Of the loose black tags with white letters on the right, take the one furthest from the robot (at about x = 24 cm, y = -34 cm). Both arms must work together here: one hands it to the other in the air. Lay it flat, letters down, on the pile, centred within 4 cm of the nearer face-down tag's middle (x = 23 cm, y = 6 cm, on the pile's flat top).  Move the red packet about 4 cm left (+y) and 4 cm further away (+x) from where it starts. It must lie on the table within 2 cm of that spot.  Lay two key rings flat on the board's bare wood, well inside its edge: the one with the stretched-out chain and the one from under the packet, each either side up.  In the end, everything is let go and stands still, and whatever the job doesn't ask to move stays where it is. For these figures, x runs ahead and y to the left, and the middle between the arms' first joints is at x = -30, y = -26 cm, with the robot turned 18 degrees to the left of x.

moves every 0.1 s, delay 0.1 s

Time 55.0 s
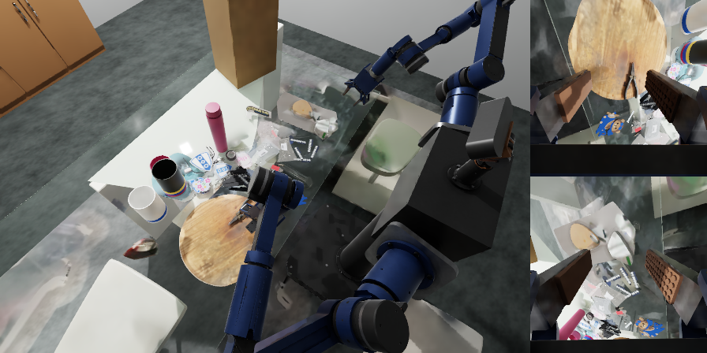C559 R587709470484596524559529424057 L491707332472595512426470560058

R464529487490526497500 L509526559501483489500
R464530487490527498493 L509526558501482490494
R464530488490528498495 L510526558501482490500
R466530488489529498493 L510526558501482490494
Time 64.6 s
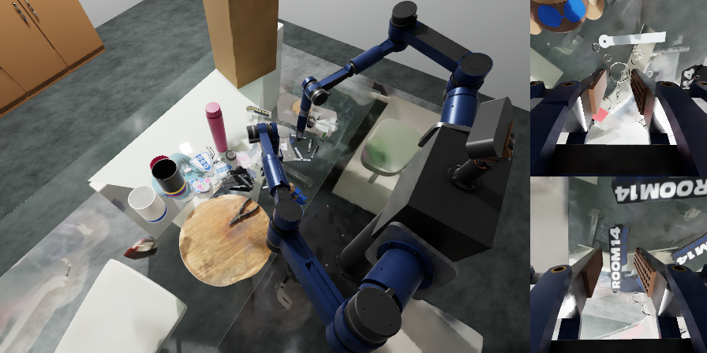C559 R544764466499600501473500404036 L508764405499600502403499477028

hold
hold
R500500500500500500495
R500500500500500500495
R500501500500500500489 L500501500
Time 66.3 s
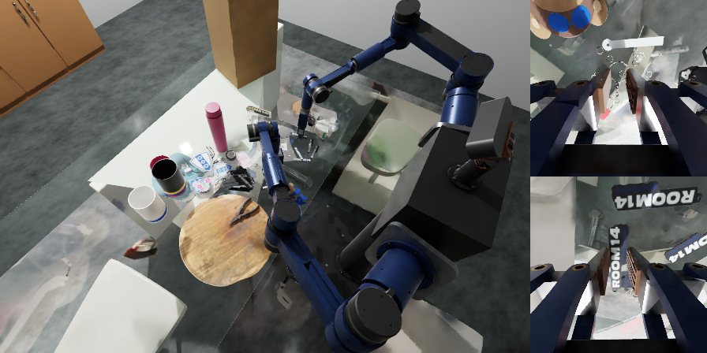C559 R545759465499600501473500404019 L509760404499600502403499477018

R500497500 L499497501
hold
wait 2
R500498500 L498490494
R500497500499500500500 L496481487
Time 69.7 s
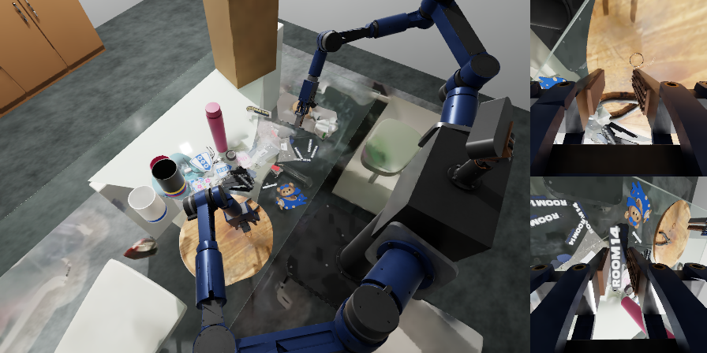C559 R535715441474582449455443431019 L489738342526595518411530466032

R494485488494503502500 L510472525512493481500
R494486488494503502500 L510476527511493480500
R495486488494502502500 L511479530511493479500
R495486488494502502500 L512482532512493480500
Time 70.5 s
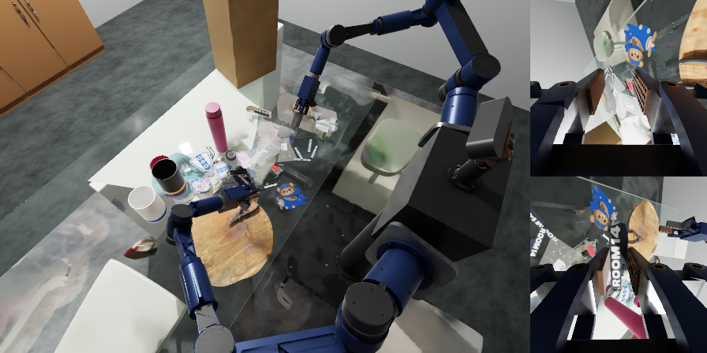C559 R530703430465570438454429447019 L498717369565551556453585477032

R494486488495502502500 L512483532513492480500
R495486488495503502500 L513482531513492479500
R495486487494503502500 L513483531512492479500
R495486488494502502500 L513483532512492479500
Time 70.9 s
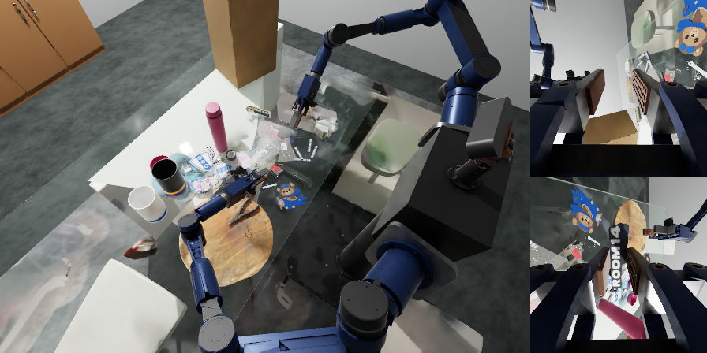C559 R528697424461563433453424455019 L503709382568517571483598492032

R495487489494502502500 L514482532512491479500
R495488490494503502500 L514482532512491479500
R496490491494503502500 L514483531511491478500
R497491491494503502500 L513484531509491478500
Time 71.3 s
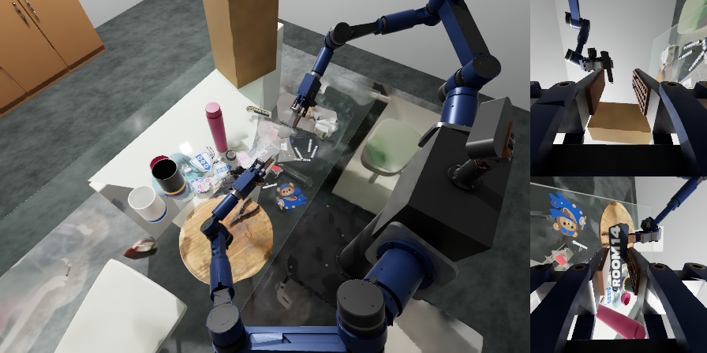C559 R525691420456556430455418464019 L507701396557483581514598510032

R497492493495503502500 L513485528507492480500
R497493494495502502500 L512486526506493483500
R498495495496501501500 L510489521505494486500
R498496496497501501500 L509491516503495489500
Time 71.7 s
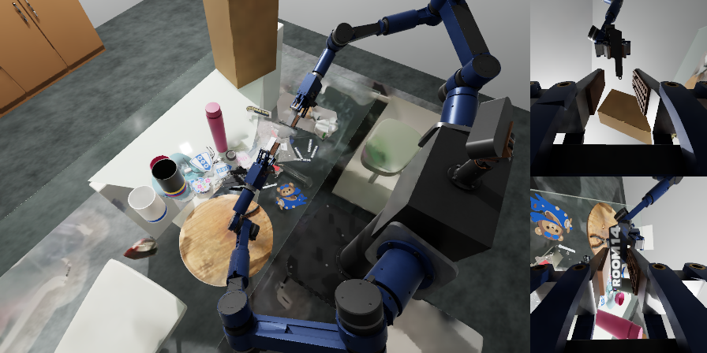C559 R524687417452549427456415472019 L512694407541462583537590523032

R499497497 L506494511502497492500
R499498498499501500500 L504496507501498495500
L502499503
hold
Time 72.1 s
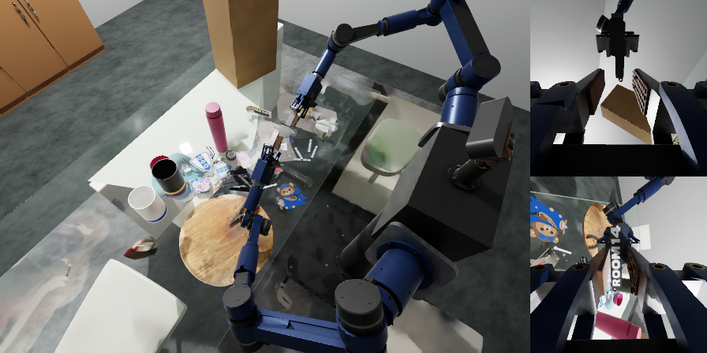C559 R524687416451548427456414474019 L513693410534458584543587526032

hold
hold
L504495509501500500495
L508491518501500500495
L509492519500500500495
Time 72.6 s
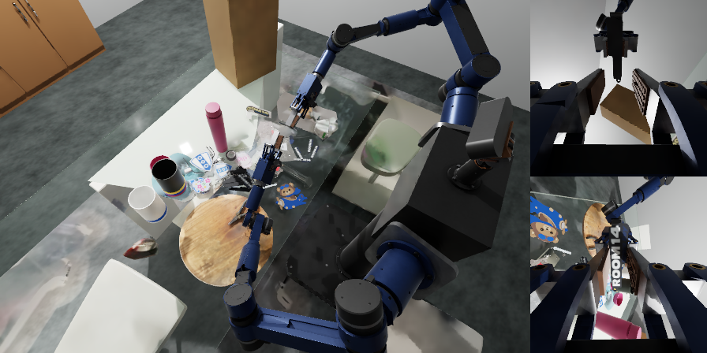C559 R524687416451548427456414474019 L515692414534457584544586526028

L508491518
L507492515
L506493513
L504495508500500500479
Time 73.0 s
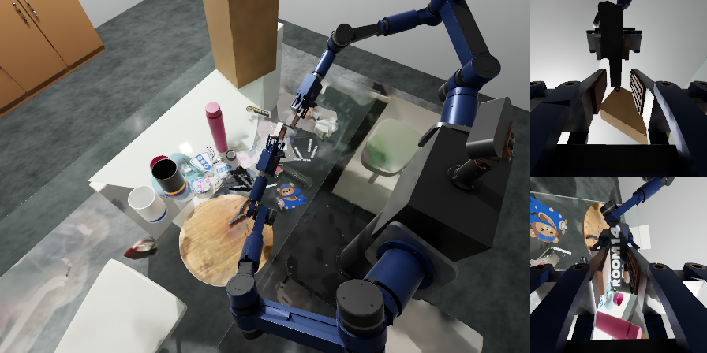C559 R523687416451548427456414474019 L518689420534458584543586526027

L502498503500500500479
L500499501501500500489
L500500501500500500494
L501500500500500500494
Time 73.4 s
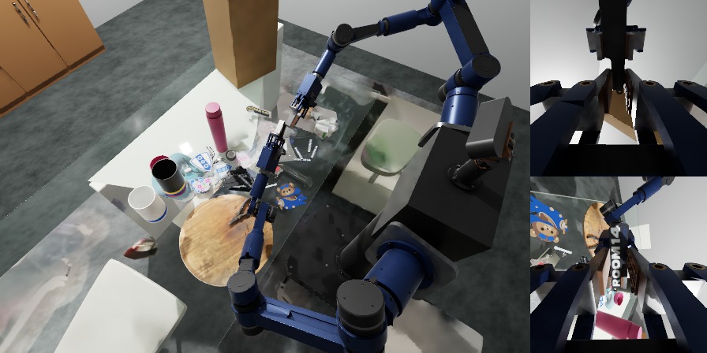C559 R524687416451548427456414474019 L517688421533457584544586526012

L500500500500500500494
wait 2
R500500500500500500514
R501500500500500500513
R500500500500500500510
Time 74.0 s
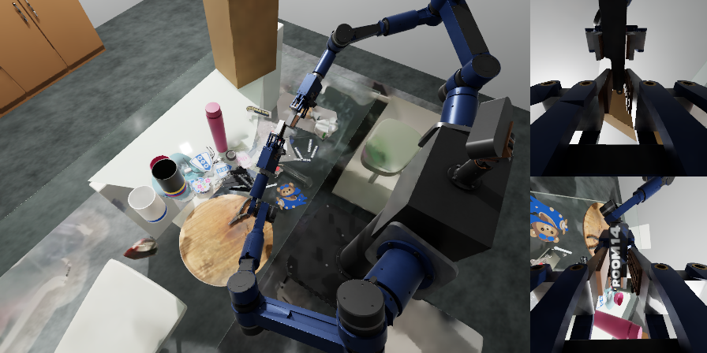C559 R524687416451548427456414474030 L518688421533457584544586526012

hold
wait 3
R500500501500500500505
R501500500500500500505
R506494509 L499501497500502501490
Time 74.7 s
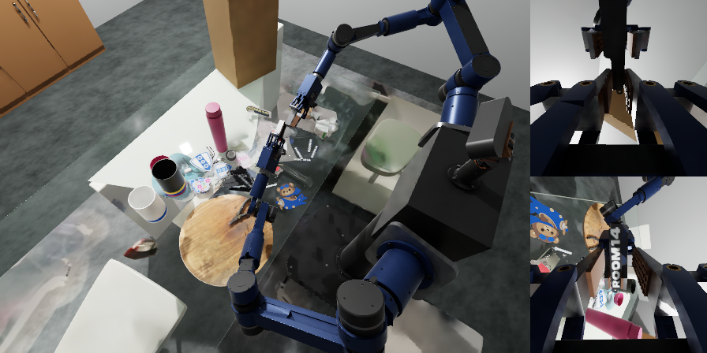C559 R524687416451548427456414474034 L518688421533457584544586526012

R512488519 L499502495499503501490
R518481530 L496505492497504503490
R523477536 L494507488497505505490
R523475539 L489511486495507507490
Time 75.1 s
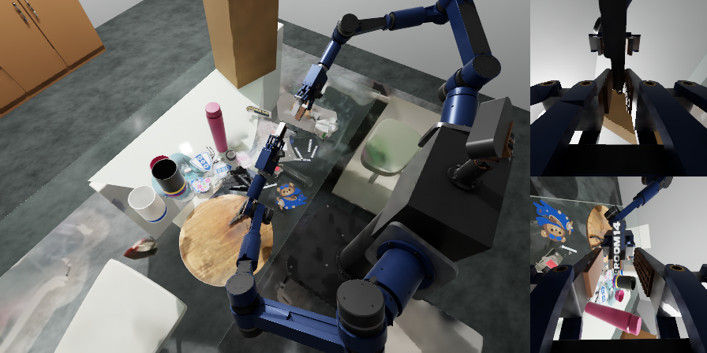C559 R531681427452548427455415474034 L517690418541462583541589521012

R523475538 L486514486492508509490
R523476538 L480517488490508512490
R523476537 L478519489489508513490
R517482528 L477519490488507513490
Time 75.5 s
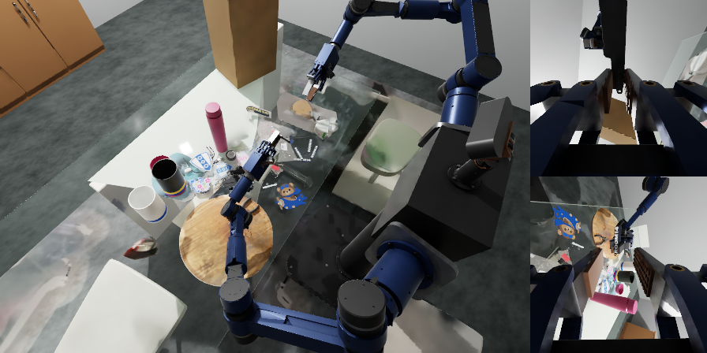C559 R542671442452548427455415474034 L511698412556481581529596502012

R511487520 L477519490486507513490
R505494510 L477519491485506513490
R501498503 L476519491484504513490
L476519490483503512490
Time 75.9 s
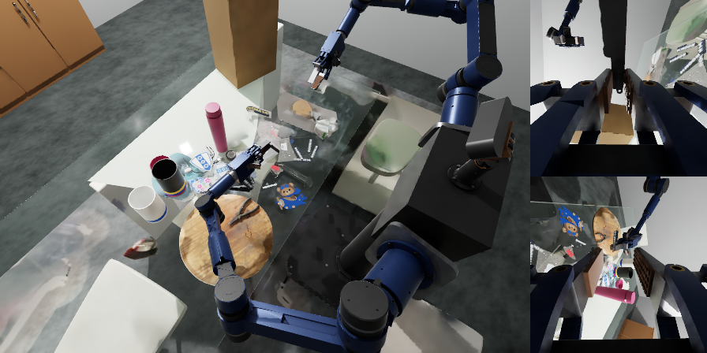C559 R544667448451548427455414474034 L502707408564511576510597477012

L476518490482502512490
L477518491482501512490
L477518491482500511490
L477518491481499511490
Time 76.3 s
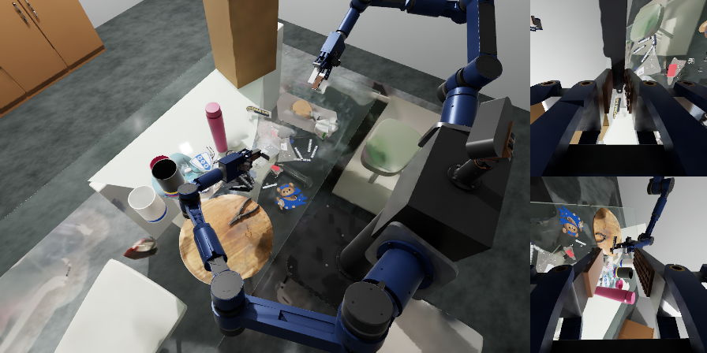C559 R544667448451548427455414474034 L492715403561542567495586450012

L477518491481498512490
L477518491482496512490
L477518491482495511490
L478518491482494511490
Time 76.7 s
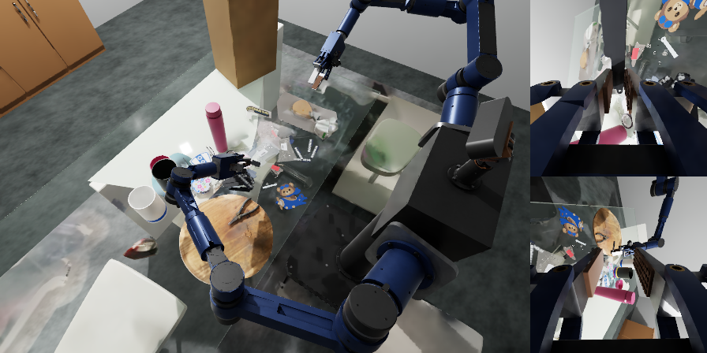C559 R544667448451548427455414474034 L481724399548569553486566427012

L478518492482493512490
L478519492483492513490
L479519493483492513490
L481520494484491514490
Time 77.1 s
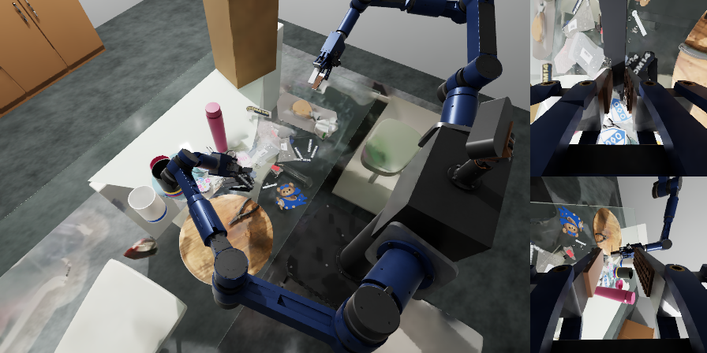C559 R544667448451548427455414474034 L471733395528589536487541410012

L482522496485490514490
L483523497486489514490
L484524498486488515490
L486524500488489515490
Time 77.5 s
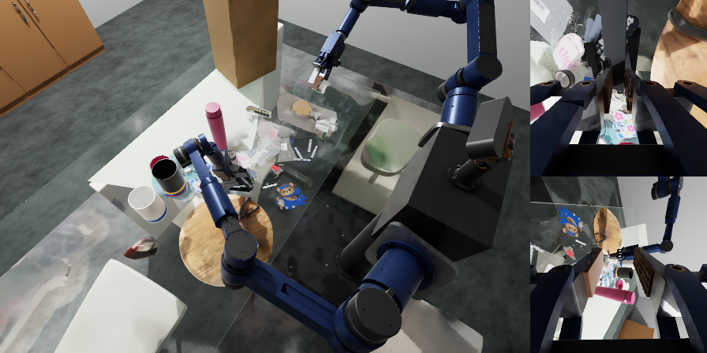C559 R544667448451548427455414474034 L463743392503598517498517402012

L489523502490489515490
L492519501492489512490
L494516502494491510490
L496514502497496506490
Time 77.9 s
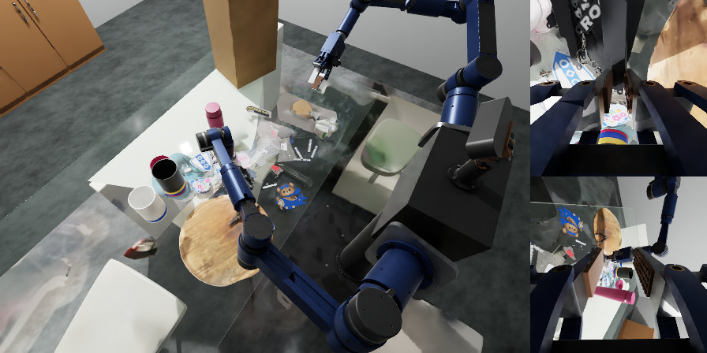C559 R544667448451548427455414474034 L458751393482598504513506401012

L499514502
L499511500
L500510499
L501507500
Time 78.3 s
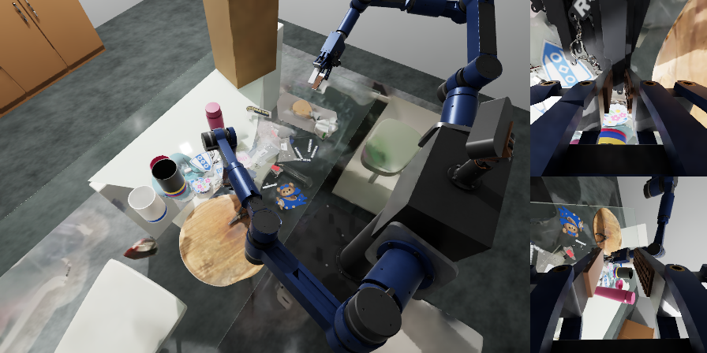C559 R544667448451548427455414474034 L458755394480598503513506401012

L500506500
L500503500500500500514
L500501500500500500514
L500500500500499500512
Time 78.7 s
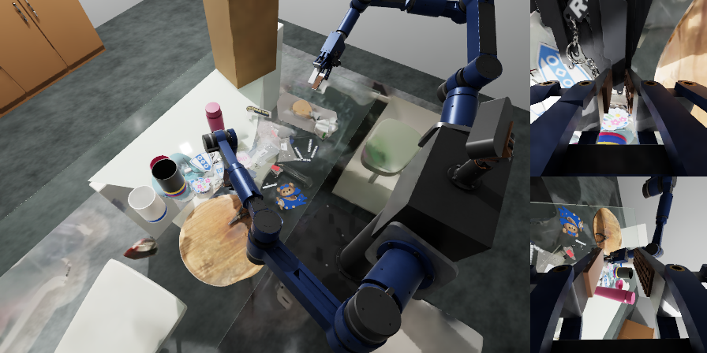C559 R544667448451548427455414474034 L458756394480598503513506401022

hold
hold
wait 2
L503488501
L507476503
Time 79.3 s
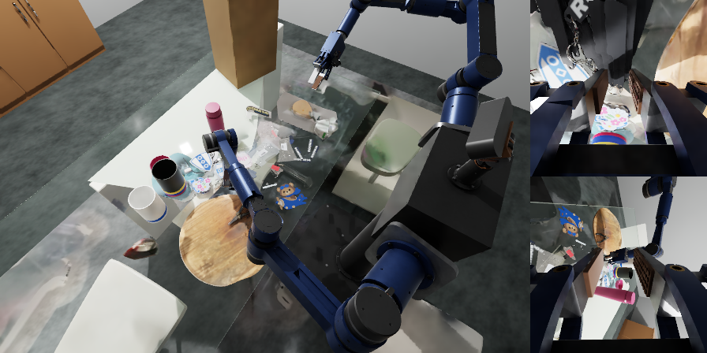C559 R544667448451548427455414474034 L459756393481598502513505401024

L518479509499514500507
L529487513498528500507
L541496516497537501513
L548501519497543501509
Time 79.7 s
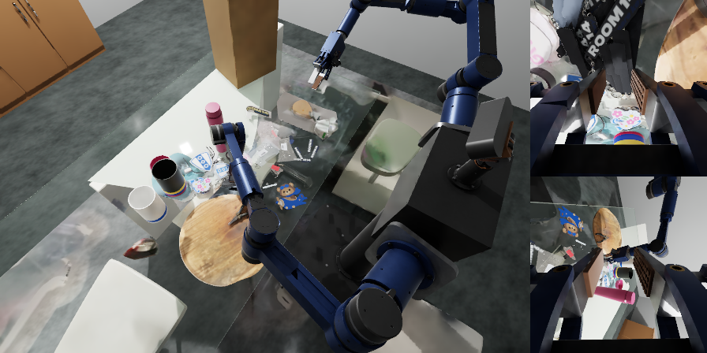C559 R544667448451548427455414474034 L471750398482598506477502403033

L550503521497545501514
L550504521497545501510
L552504521497545501515
L552504521497544501510
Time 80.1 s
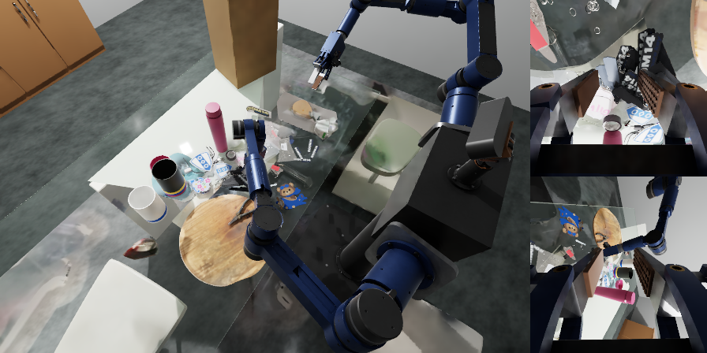C559 R544667448451548427455414474034 L491751407487598512419497441049

L550504520497544501514
L548504519497543501509
L538509515497531500509
L529514511498520500505
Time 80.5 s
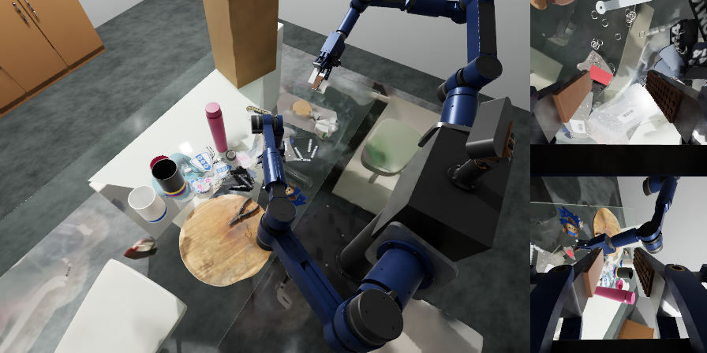C559 R544667448451548427455414474034 L510753415494599514400494498062

L518519506499509500500
L512521503
L506513501
L503504500
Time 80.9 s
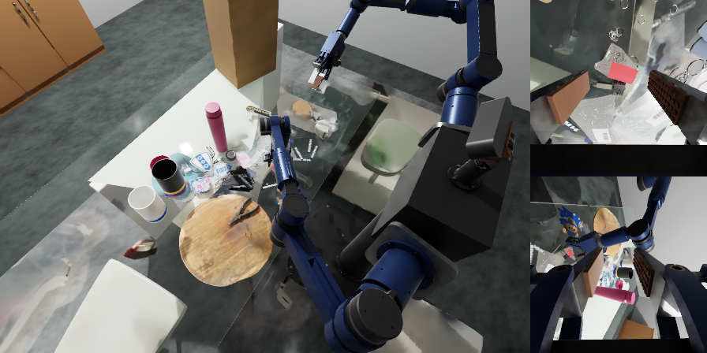C559 R544667448451548427455414474034 L516760417495599513400495506064

hold
hold
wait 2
L499506500500501500500
L499511500
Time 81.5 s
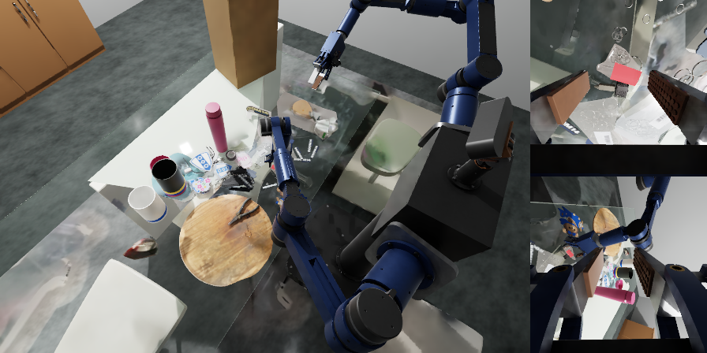C559 R544667448451548427455414474034 L515760418495599514400494507064

L500512499
L500511499
L500508500500501500496
L501505500
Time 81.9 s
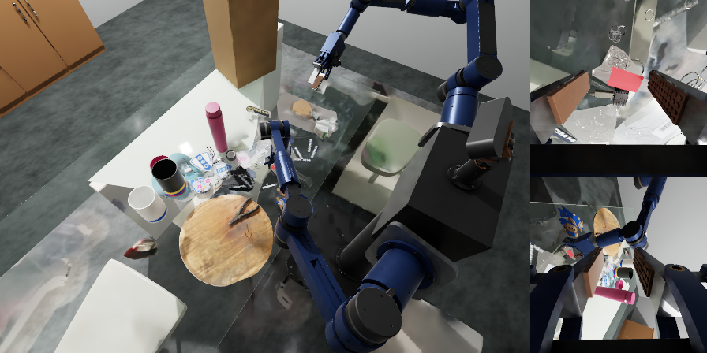C559 R544667448451548427455414474034 L515765417495599513400494507064

L501502500500500500495
L500500500500500500489
L500500500500500500489
L500500500500500500491
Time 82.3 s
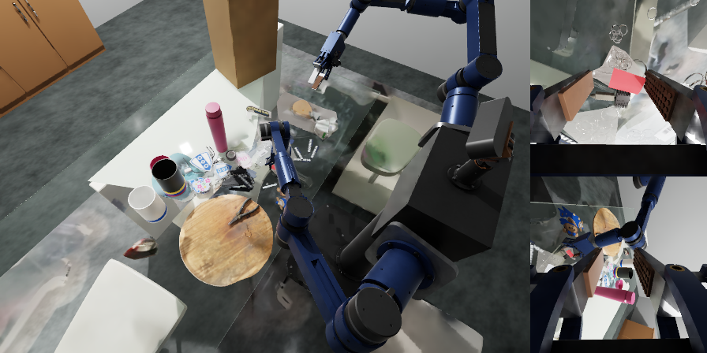C559 R544667448451548427455414474034 L516765417496599513401494509054

L500500500500499500494
L500500500500499500495
L499500500500500500495
L499501500500500500505
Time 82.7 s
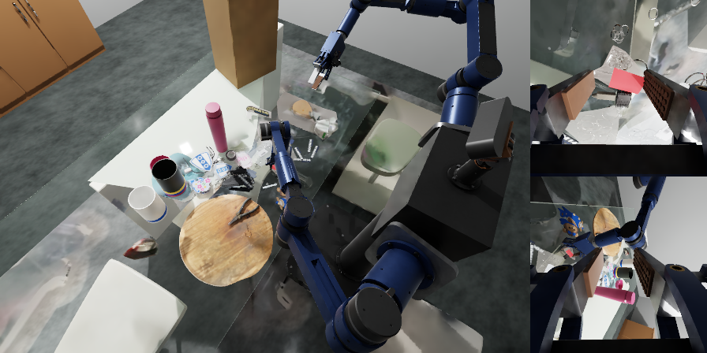C559 R544667448451548427455414474034 L516765417496599513401494508054

hold
hold
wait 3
L499498500
L500497500
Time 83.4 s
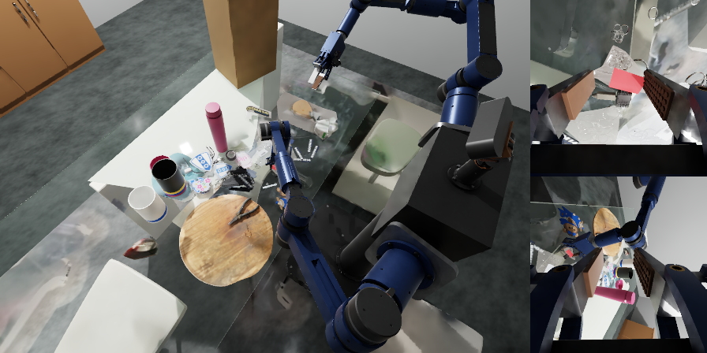C559 R544667448451548427455414474034 L516765417496599513401494508054

L498492500501501500500
L495486500501503500500
L488489499501518502500
L486494500502532503500
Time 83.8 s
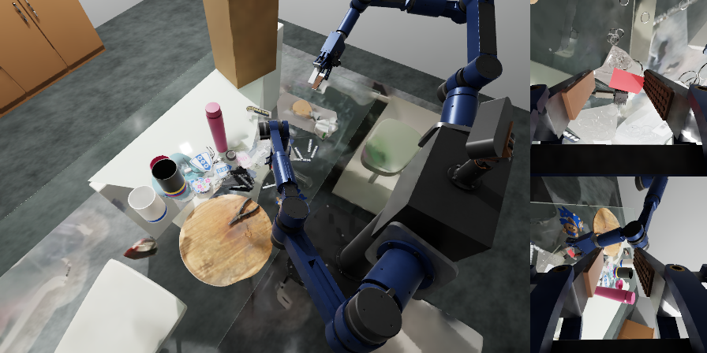C559 R544667448451548427455414474034 L514762417496599515403493522054

L482496499503537502500
L480497498503539502500
L479498497503538503500
L481499498503537503500
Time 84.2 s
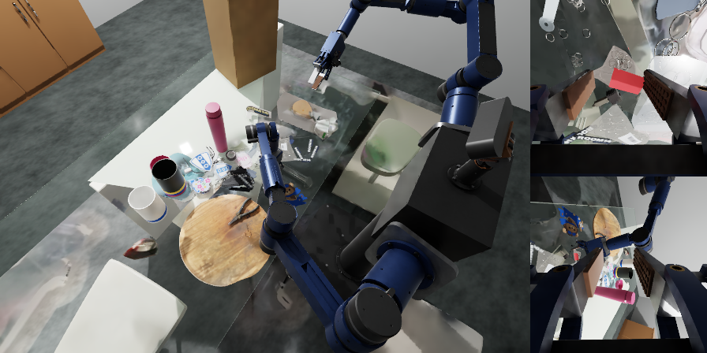C559 R544667448451548427455414474034 L506760417502598520433487573054

L485502499502527502500
L487504499502517501500
L492509499501508500500
L495513500
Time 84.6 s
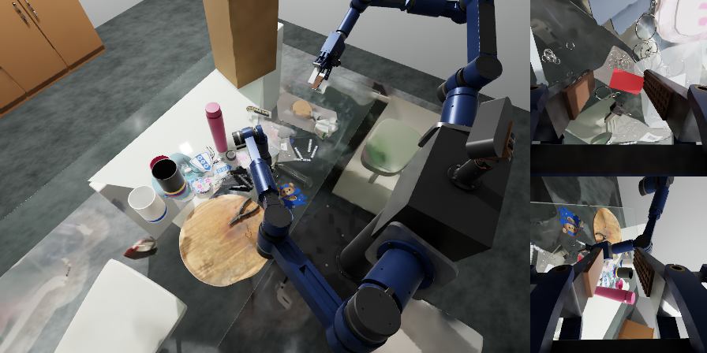C559 R544667448451548427455414474034 L500761416506598521457484589054

L499508500500500500514
L501502500500500500512
L500500500500500500509
hold
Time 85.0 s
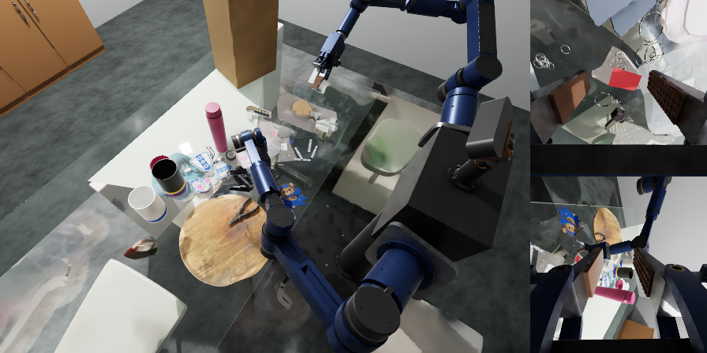C559 R544667448451548427455414474034 L500764416506598521457484589064

hold
hold
L500489500
L500478500
L501479500499494499500
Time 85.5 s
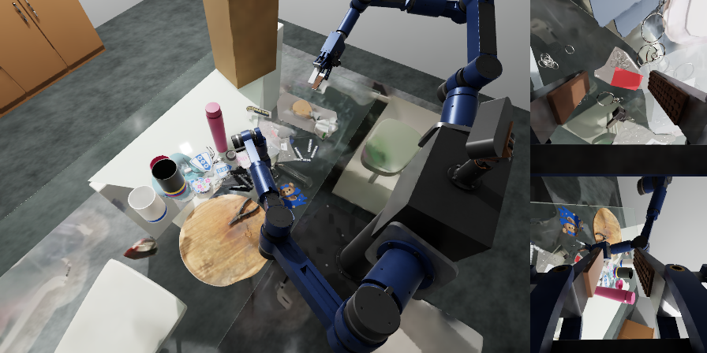C559 R544667448451548427455414474034 L500760415507598520457484589064

L504485500499488499500
L508492500499475498495
L509496500498464496495
L511498500497461495489
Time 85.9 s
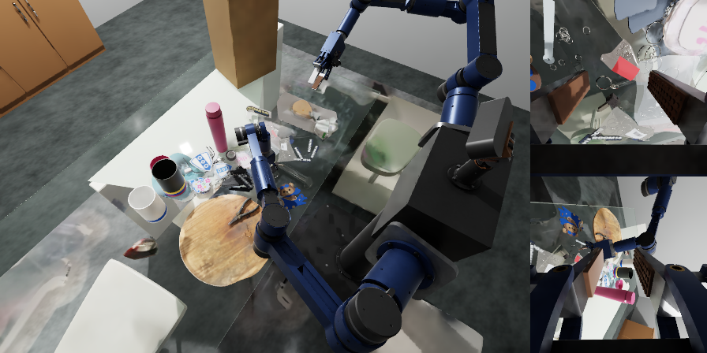C559 R544667448451548427455414474034 L503756415503598520426489566061

L512499500497460495489
L513500500497461495489
L512501500497462496489
L509502501498469497489
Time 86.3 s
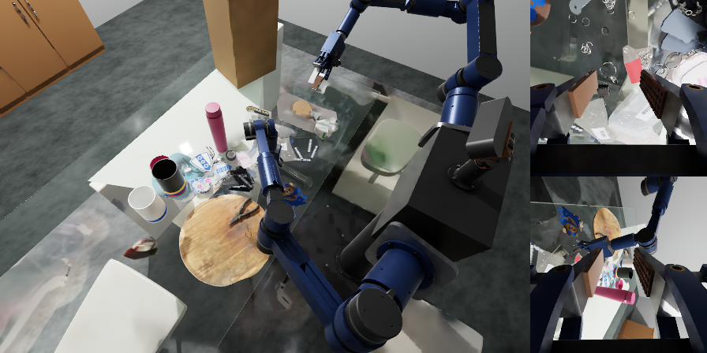C559 R544667448451548427455414474034 L508756415499599516401498510045

L506502501499477497489
L504508500499488499490
L504514500500498500494
L504509500
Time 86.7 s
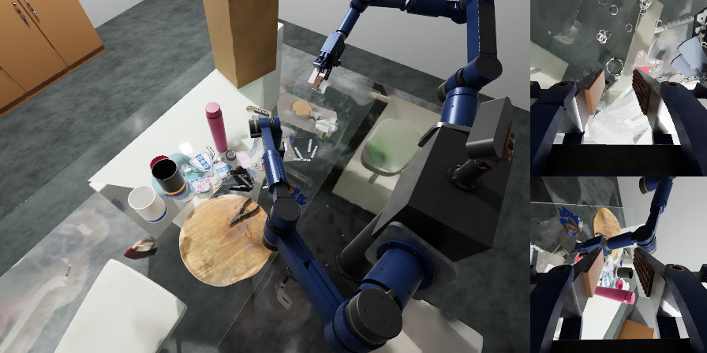C559 R544667448451548427455414474034 L510758417498599516401499490030

L501503499
hold
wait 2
L500508501
L500516501502500500500
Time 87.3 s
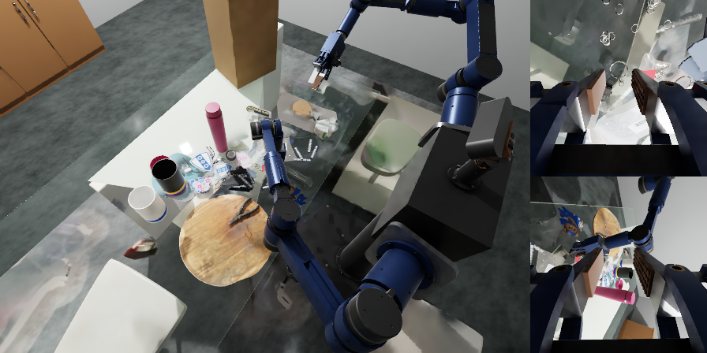C559 R544667448451548427455414474034 L510760417498599516401499490030

L501513500
L501507499
L500503500
L500502500
